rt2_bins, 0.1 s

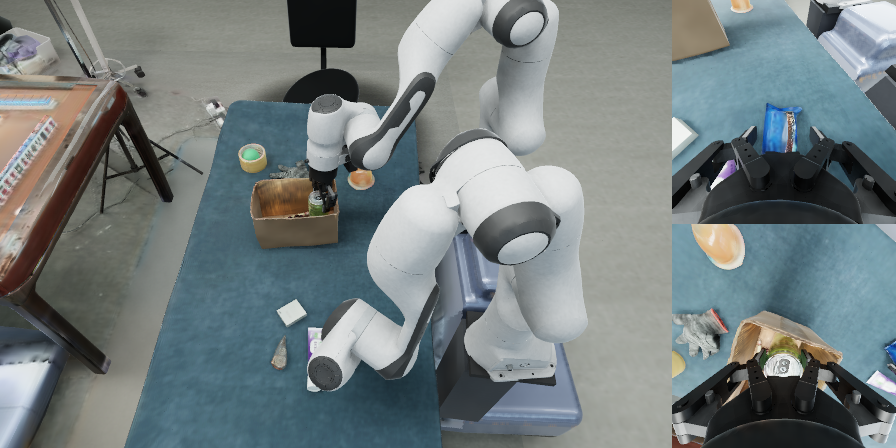R 483 -70 138, 6 3 -100, -54 84 0, 55. L 345 261 23, -16 -62 -77, -97 25 0, 82. Camera 344 744 1101, 7 -60 -79, -99 -12 0

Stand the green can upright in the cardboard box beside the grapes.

0 127 128 129 128 128 128 39 128 128 128 128 128 128 134
